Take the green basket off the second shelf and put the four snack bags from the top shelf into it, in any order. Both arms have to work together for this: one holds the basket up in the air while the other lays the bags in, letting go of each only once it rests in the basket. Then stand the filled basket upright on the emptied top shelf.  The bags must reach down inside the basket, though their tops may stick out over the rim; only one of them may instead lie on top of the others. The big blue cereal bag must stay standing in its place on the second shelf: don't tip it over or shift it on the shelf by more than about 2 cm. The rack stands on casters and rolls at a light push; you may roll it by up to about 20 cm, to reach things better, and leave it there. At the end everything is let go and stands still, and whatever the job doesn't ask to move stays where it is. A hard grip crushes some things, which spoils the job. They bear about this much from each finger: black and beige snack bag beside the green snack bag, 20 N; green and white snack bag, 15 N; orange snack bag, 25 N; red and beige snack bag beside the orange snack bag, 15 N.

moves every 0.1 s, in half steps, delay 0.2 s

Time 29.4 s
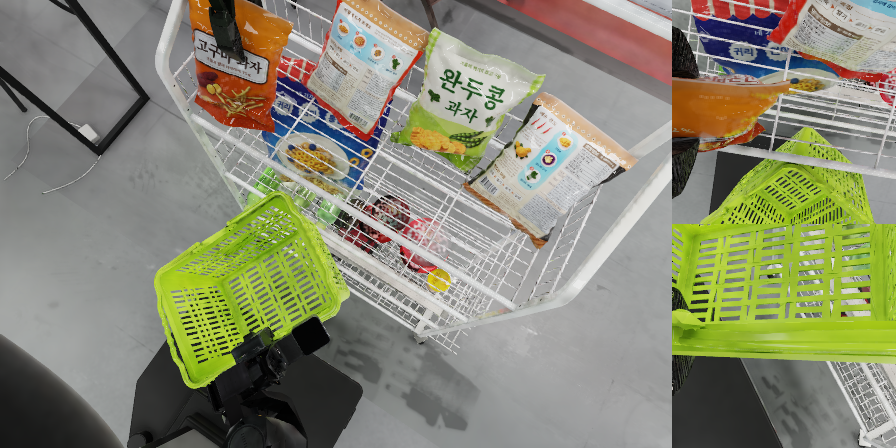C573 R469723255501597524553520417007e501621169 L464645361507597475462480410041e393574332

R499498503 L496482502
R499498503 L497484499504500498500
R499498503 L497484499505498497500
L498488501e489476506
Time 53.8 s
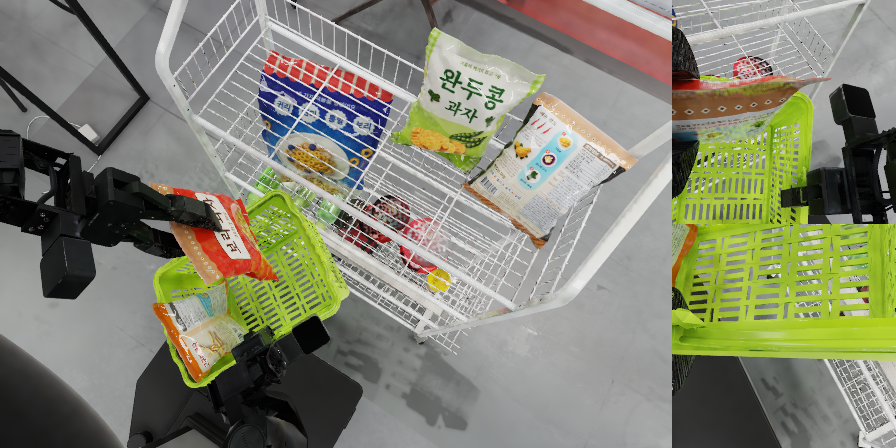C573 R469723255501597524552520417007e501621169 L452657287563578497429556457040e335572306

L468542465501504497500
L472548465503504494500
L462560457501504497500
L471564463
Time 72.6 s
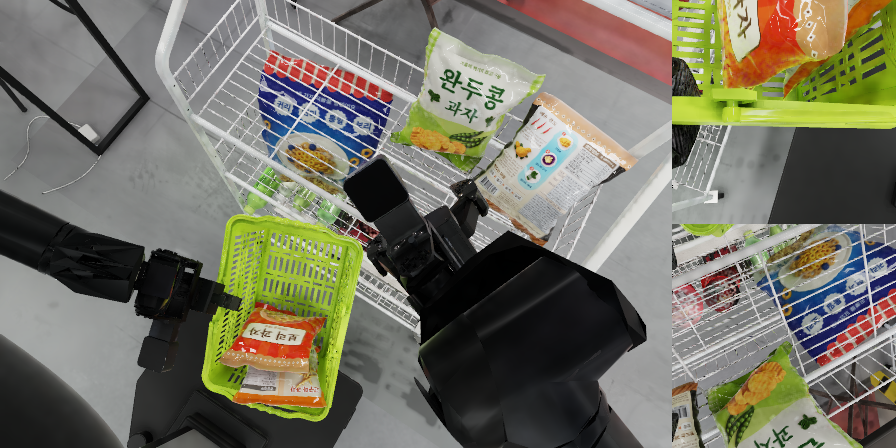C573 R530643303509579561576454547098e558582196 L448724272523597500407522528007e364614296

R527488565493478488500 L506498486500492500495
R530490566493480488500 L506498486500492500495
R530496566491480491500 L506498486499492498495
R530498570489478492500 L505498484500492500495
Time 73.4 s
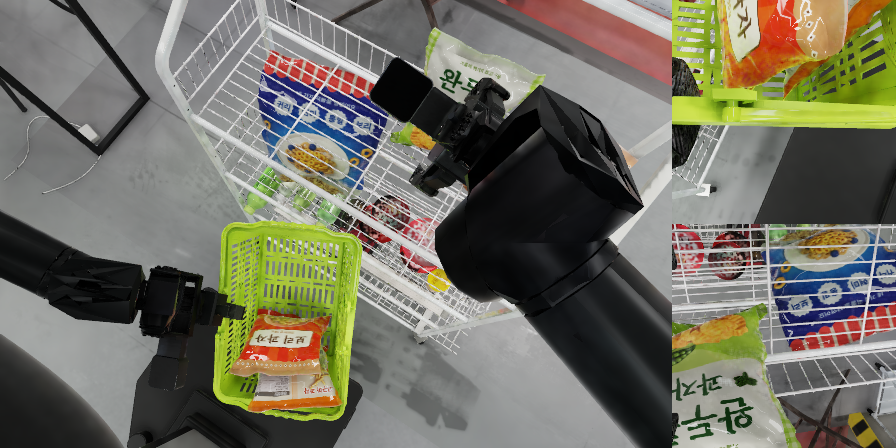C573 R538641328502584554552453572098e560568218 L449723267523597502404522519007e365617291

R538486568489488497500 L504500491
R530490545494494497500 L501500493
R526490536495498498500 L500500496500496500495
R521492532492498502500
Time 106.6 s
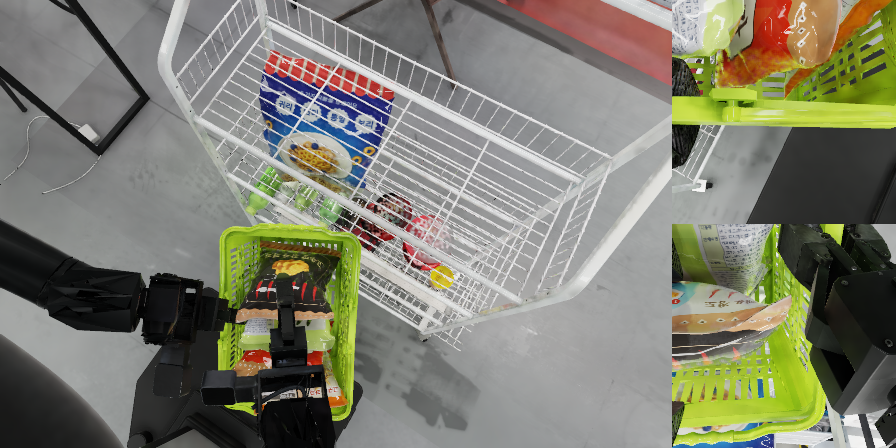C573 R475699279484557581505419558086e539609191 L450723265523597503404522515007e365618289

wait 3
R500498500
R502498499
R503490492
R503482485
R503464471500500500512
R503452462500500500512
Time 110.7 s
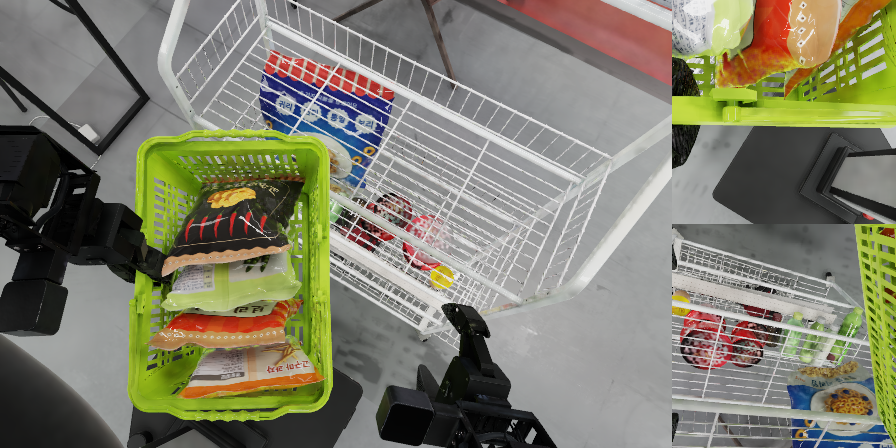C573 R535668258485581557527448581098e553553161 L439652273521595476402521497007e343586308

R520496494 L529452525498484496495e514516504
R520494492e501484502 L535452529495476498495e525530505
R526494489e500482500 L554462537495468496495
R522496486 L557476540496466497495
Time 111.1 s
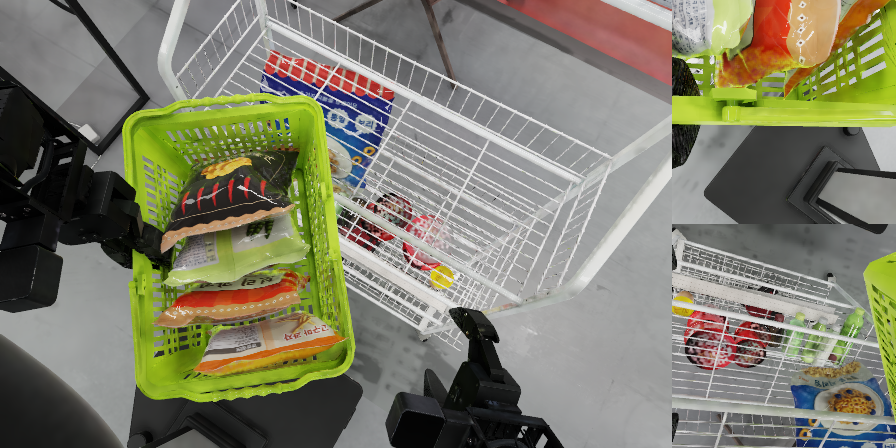C573 R538667257486580558527447580098e552551160 L445642279526594477404521480007e347589309

R522496486 L563490542496466497495
R521496489 L564500541498468496495
R516498492 L543502527499480498495
R517496493 L543502527500480500495
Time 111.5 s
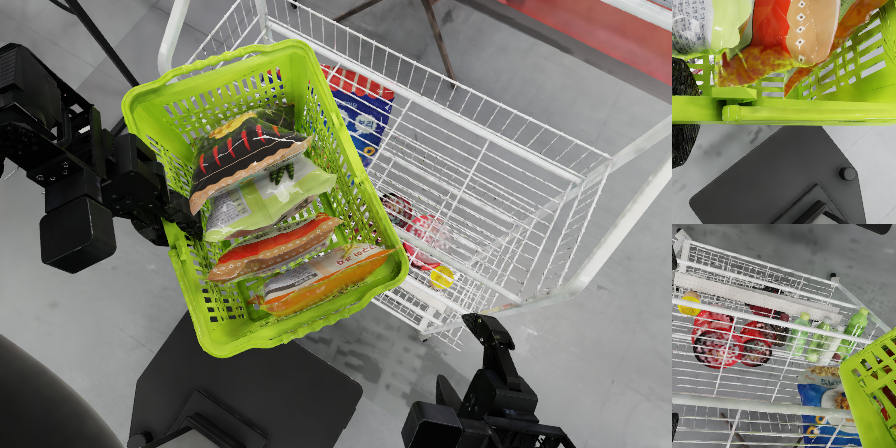C573 R541666254485581557527447581098e552549160 L456641286532593481411522459007e356596311

R519494492 L552506538500472500495
R517496493 L546502532501478497495e548502522
R515496494 L544502531499482498495e545494526
R517494493 L549502542500478500495
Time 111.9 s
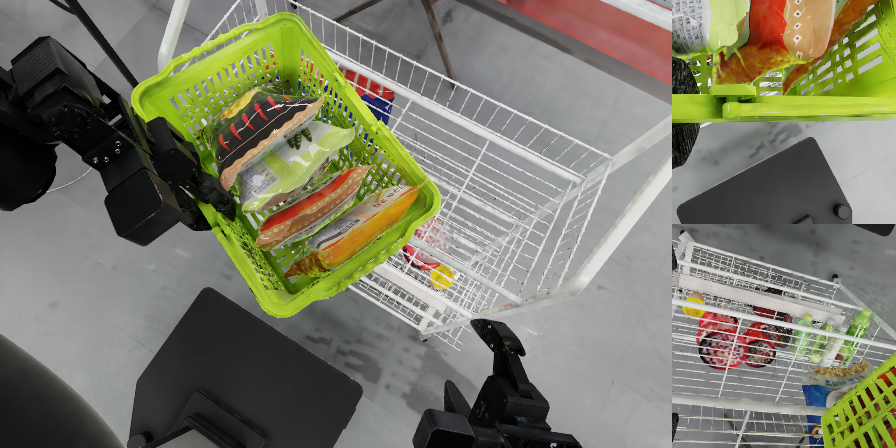C573 R544666253486581557527448581098e552548159 L464642292535593486420522445007e367601313

R518494495 L548498545503478496495
R516496496 L547498543501482497495
R513496495 L550502548500480500495
R513496495 L552498552502480499495
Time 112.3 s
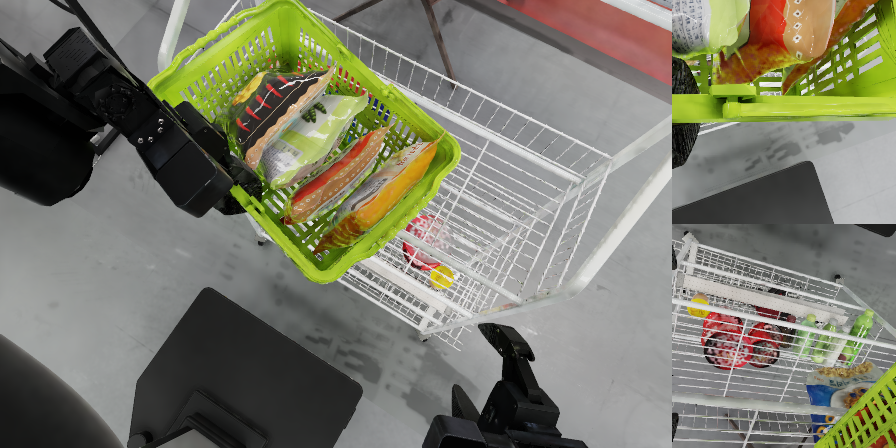C573 R546665251485581557527448581098e551547158 L474643301537593490430521432007e377601317

R511496499 L552496552504484498495
R509496500 L554498555501484497495
R509496500 L552498556501482497495
R506498499 L533494537501488497495e529488512
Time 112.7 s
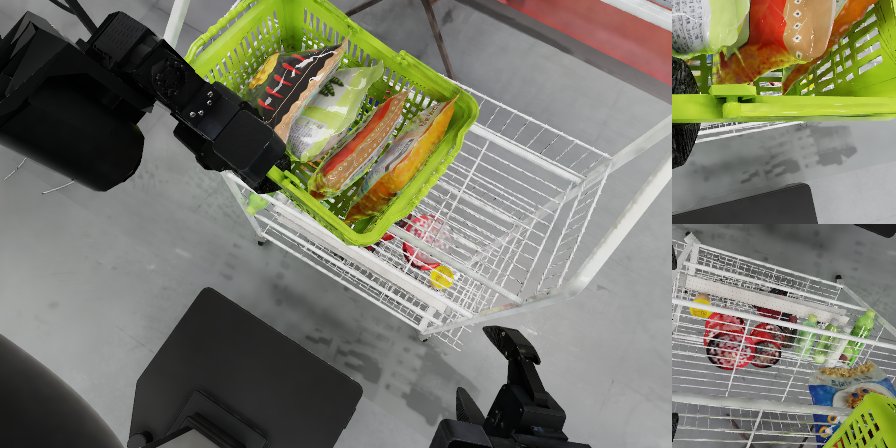C573 R547665251485581557527448581098e551546158 L483644309537593494437521425007e385601318

R504498500 L527496531502490499495e523488510
R503498501 L527500533502490499495
R503498501 L529502534502490499495
R503498501 L524500528502492499495
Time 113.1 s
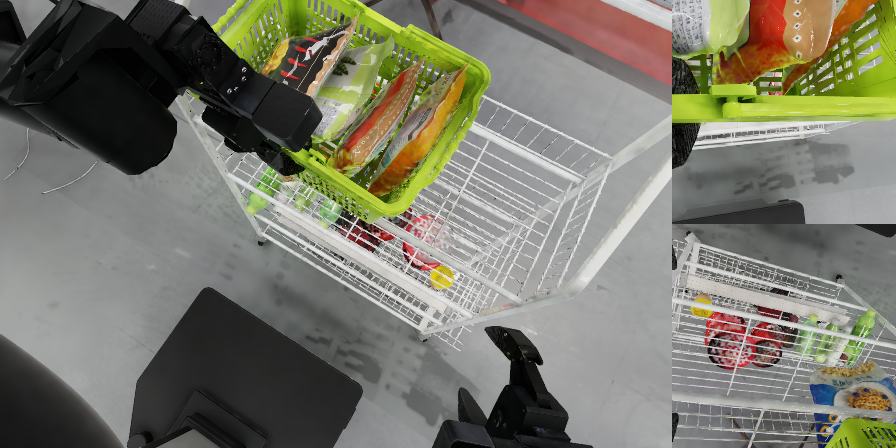C573 R547665251486581557527448581098e551546158 L489645315538592498444521420007e391601318

L517498520
L514498518501496497495
L513500516
L511502517500496500495
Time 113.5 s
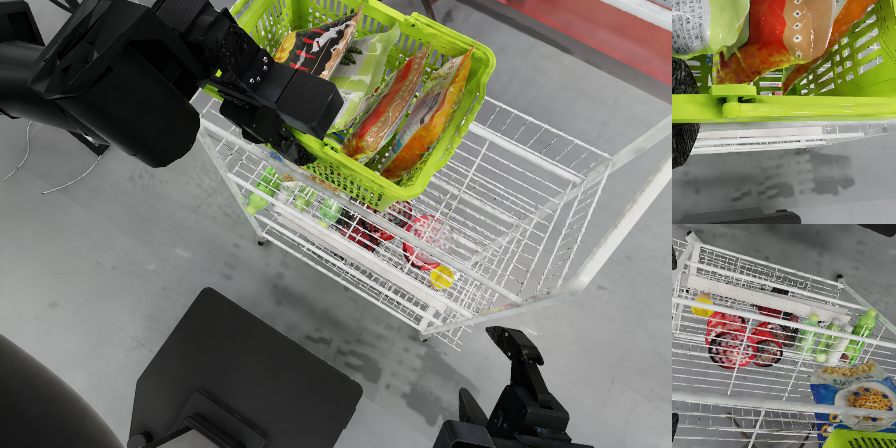C573 R548665251486581557527447581098e551546158 L493645319539592499447522418007e395601318

L509504513500496500495
L509502513
L507504510
L503508505
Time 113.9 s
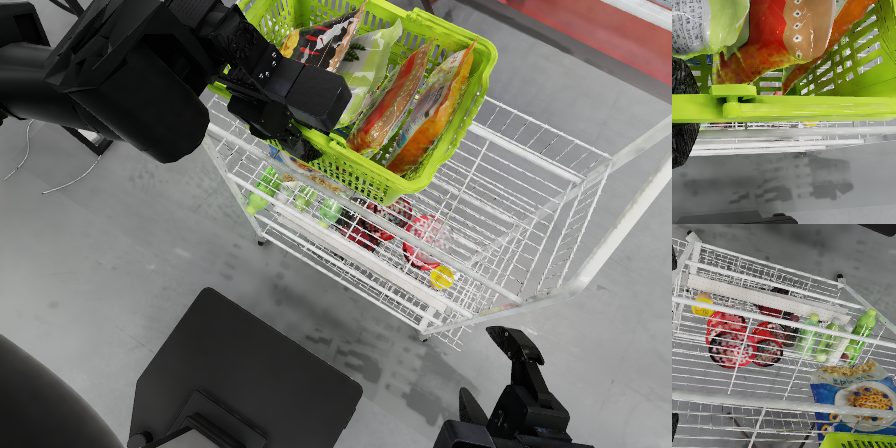C573 R548665251486581557527447581098e551546158 L494647321539592500449521417007e396602317

L502504504
L502500504
L503496505
L503496505
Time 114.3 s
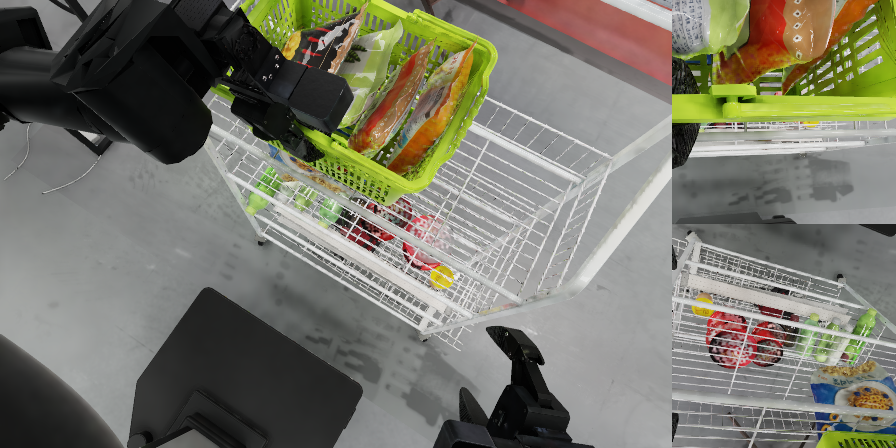C573 R548665251486581557527447581098e551546158 L494648321539592500449521417007e396603317

L503496505
L501496506
L501496506
L500498504
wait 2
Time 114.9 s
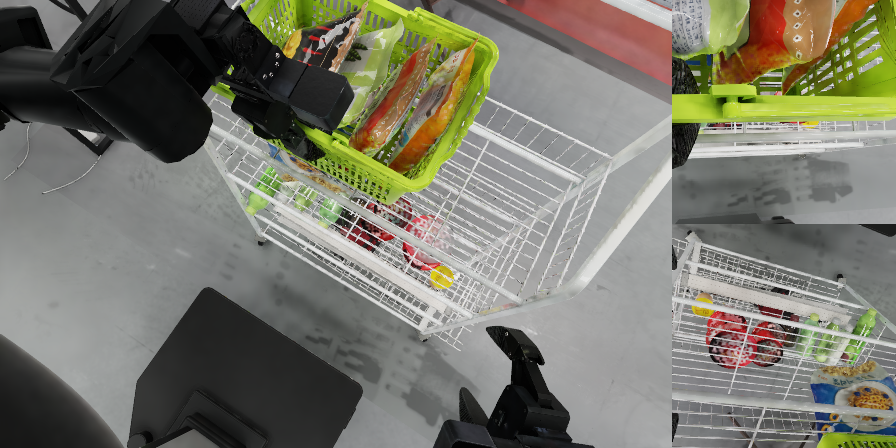C573 R548665251486581557527447581098e551546158 L495647321539592500449522417007e396603317

L501506502
L501510502
L499510498
L500512496
L501514497
L500512496
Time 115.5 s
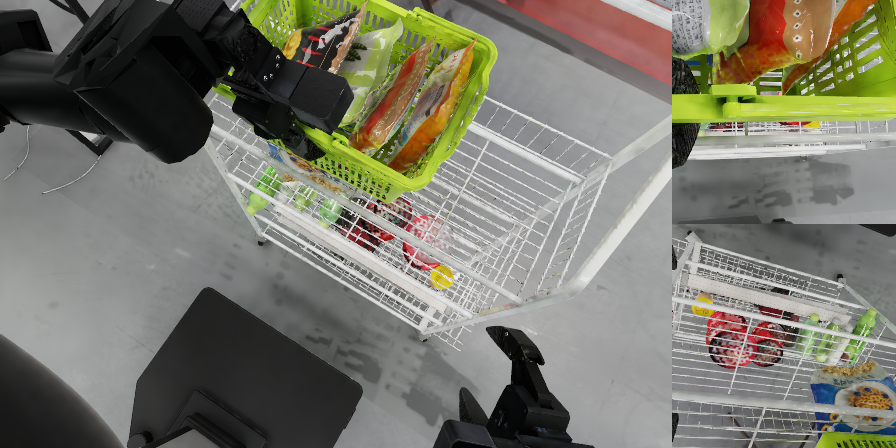C573 R548665251486581557527447581098e551546158 L495649322539592501449522417007e395604316

L499512494
L500512496
L500510496e501516486
L500512496e502518483
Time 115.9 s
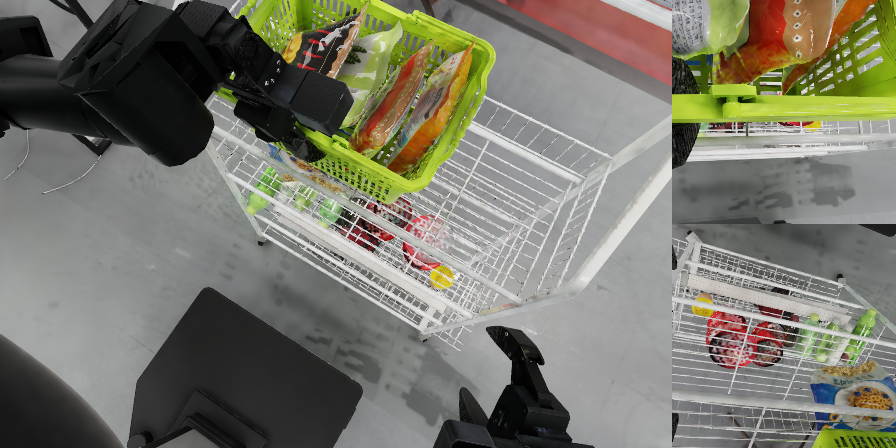C573 R548665251486581557527447581098e551546158 L495651322539592501449522417007e395605315

L499516494
L498514492
L498516492
L495522491
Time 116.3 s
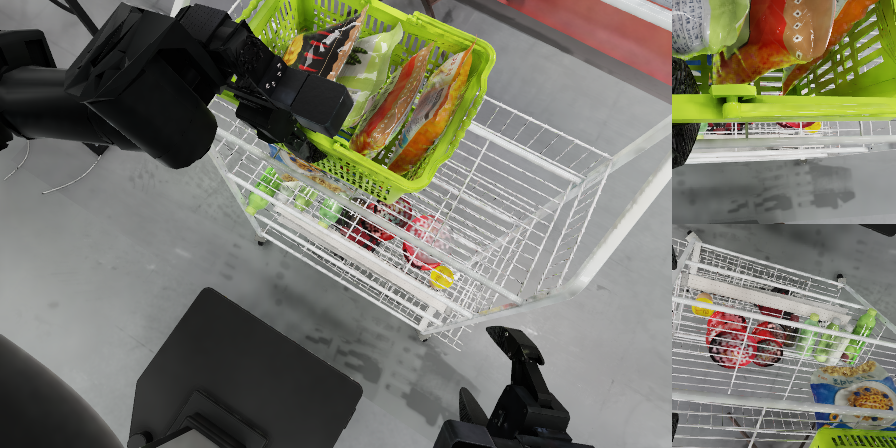C573 R548665251486581557527447581098e551546158 L495652322540592501449523417007e395607313

L495520491
L500500500500500500495
hold
hold
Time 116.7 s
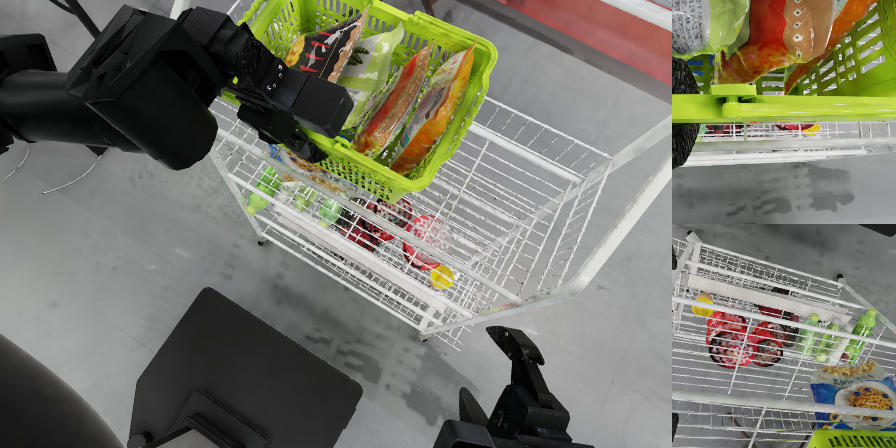C573 R548665251486581557527447581098e551546158 L496652323541591502449524417007e395607313

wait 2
L499504498
L499504498
L499506498500500500529
L499506498500500500529
L497508495498500501523
L496510493496500502509
L495508494
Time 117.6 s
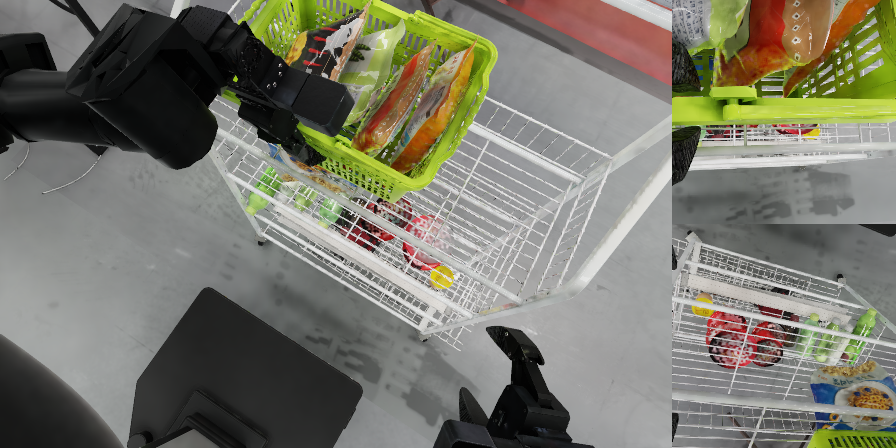C573 R548665251486581557527447581098e551546158 L496652324541591503450525417032e395607313

L494506492
L488494490498502501500e492506493
L485482492e487504498
L478464496500500496500
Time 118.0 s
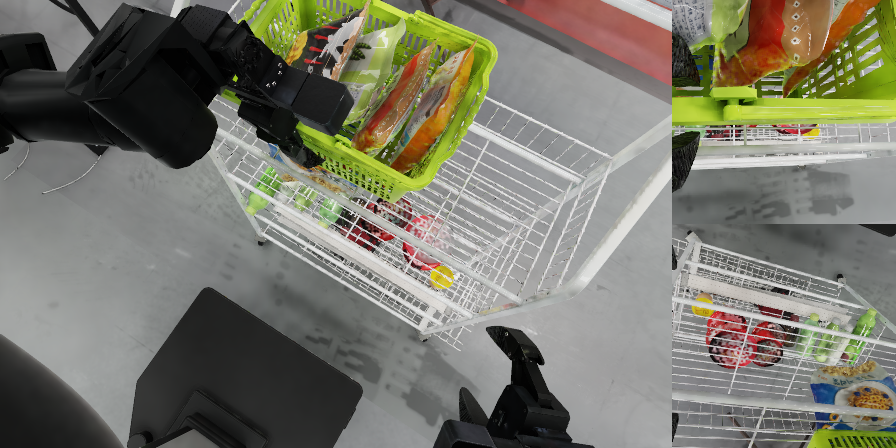C573 R548665251486581557527447581098e551546158 L495651323541591502449525418033e394607313

L473450496499500494500
L464442496503502492500
L461440495505502493500
L448446491511500490500
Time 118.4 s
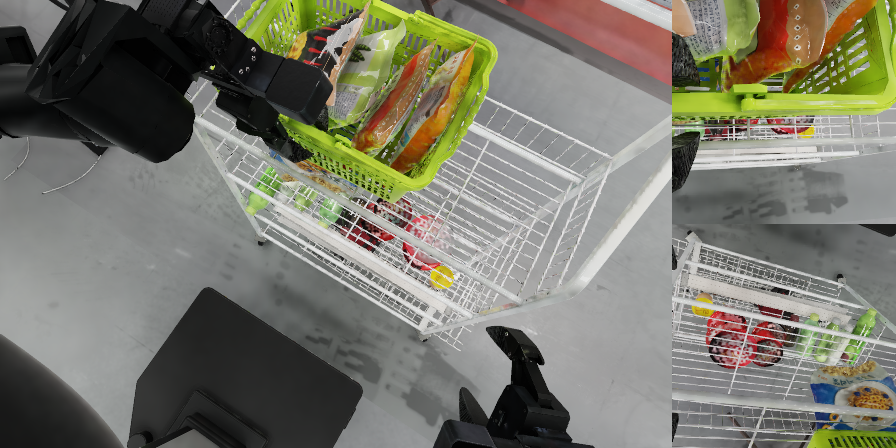C573 R548665251486581557527447581098e551546158 L490640322546589503450529418033e387606314

L442452488516500487500
L446476483513502491500
L460492485511502494500
L468498487507500496500
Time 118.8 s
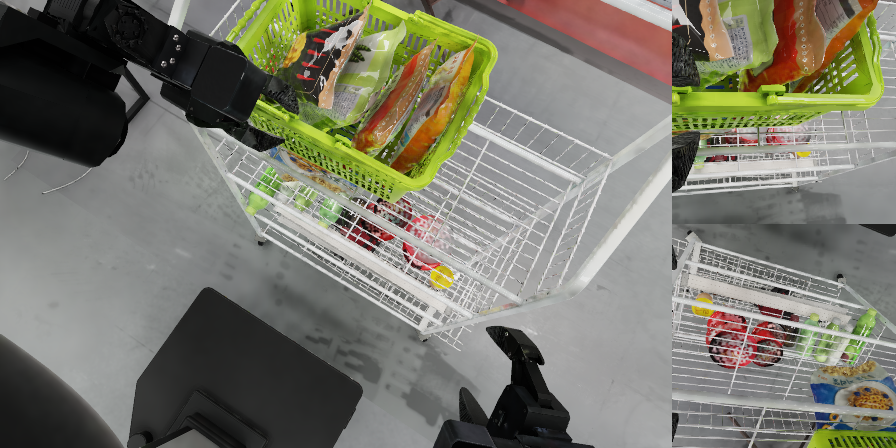C573 R548665251486581557527447581098e551546158 L481630321553584512453541422033e378604315

L476500488504500498500
L479504491504500498500
L485504492
L484504490502500499500
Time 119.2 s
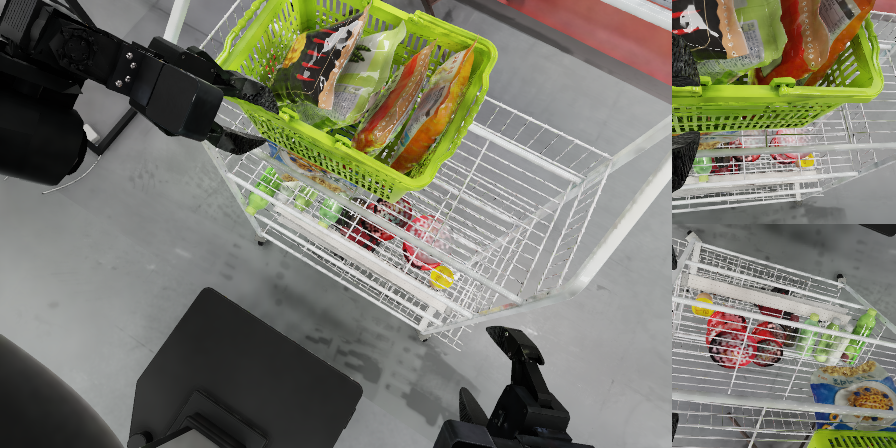C573 R548665251486581557527447581098e551546158 L477629320556581517454547424033e372603313

L485502492
L484504490502500499500e482516478
L486502494504500498500e484518474
L490510489
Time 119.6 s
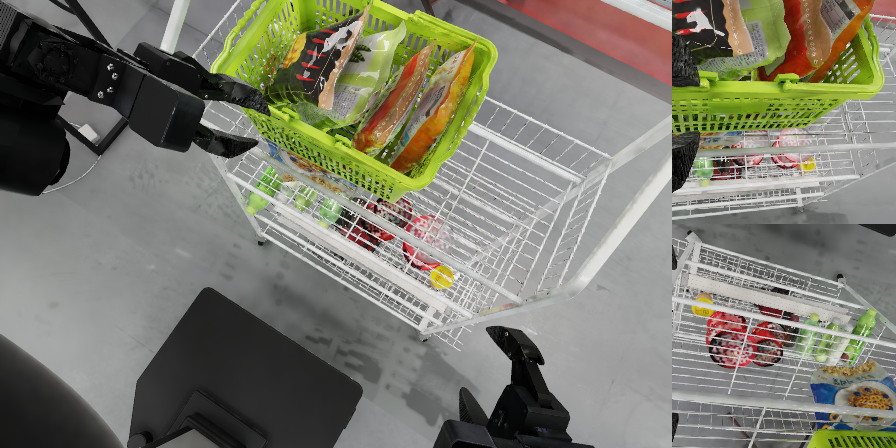C573 R548665251486581557527447581098e551546158 L474627320557580519455550426033e368604311

L495508494
L496506497
L496506497
L496506497
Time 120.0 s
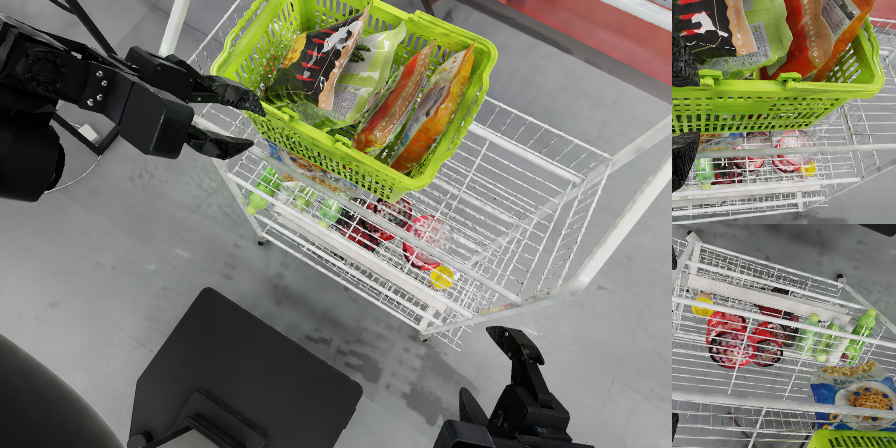C573 R548665251486581557527447581098e551546158 L473628319558579520455551426033e367606309

L498506496
L498504496
L499504498
hold
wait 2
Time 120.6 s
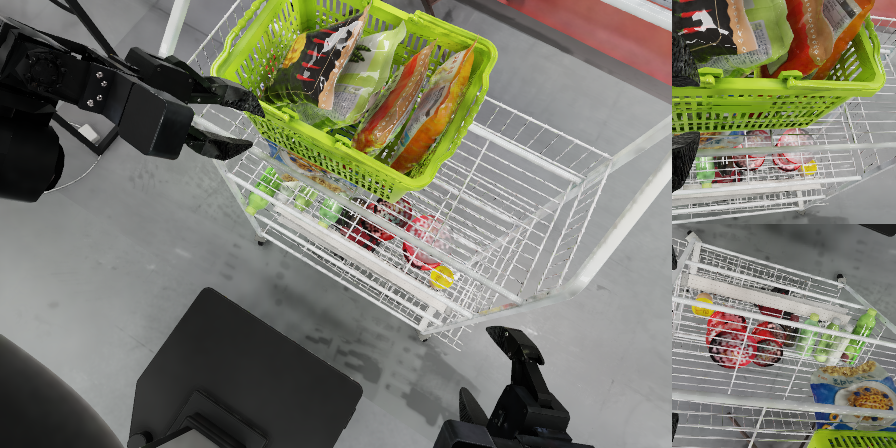C573 R548665251486581557527447581098e551546158 L473629319558580519455550426033e366606308

hold
hold
hold
hold
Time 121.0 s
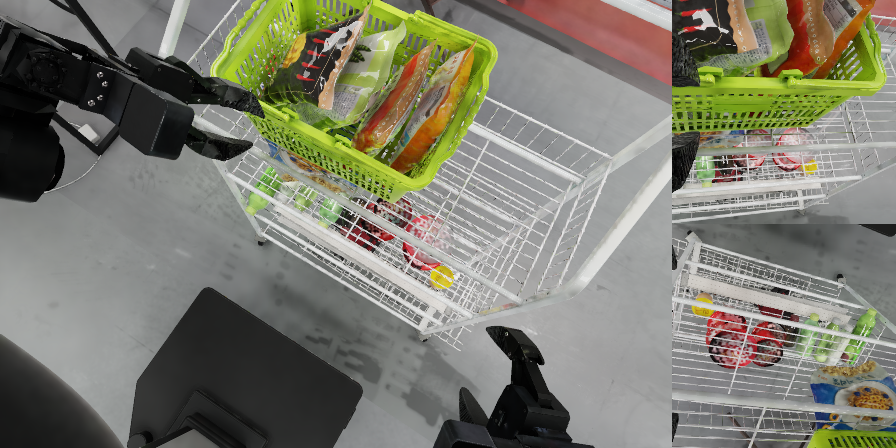C573 R548665251486581557527447581098e551546158 L473629319557580519455550426033e366606308

hold
hold
hold
hold
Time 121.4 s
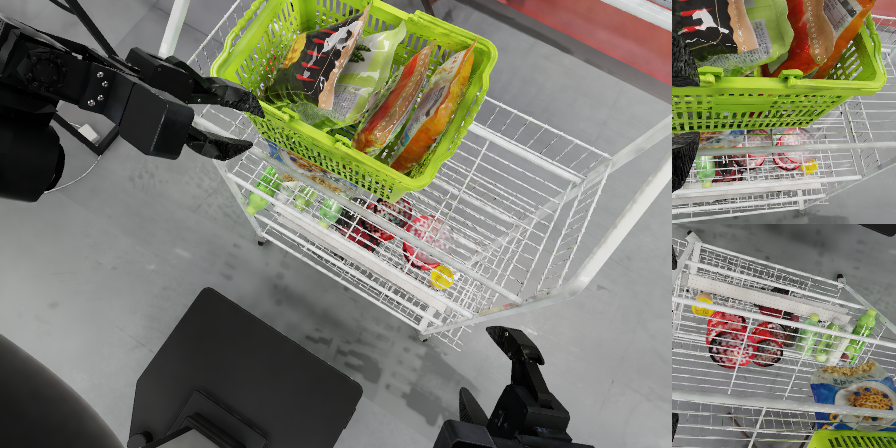C573 R548665251486581557527447581098e551546158 L473629319557580519455550426033e366606308

hold
hold
hold
hold
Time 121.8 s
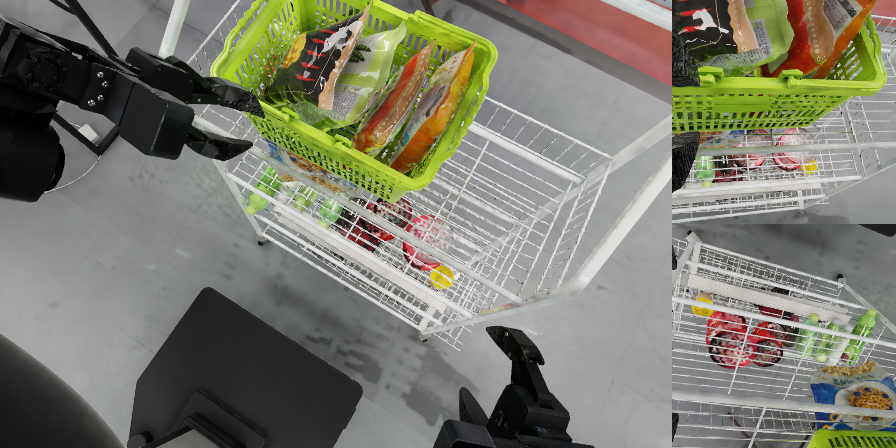C573 R548665251486581557527447581098e551546158 L473629319557580519455550426033e366606308

done
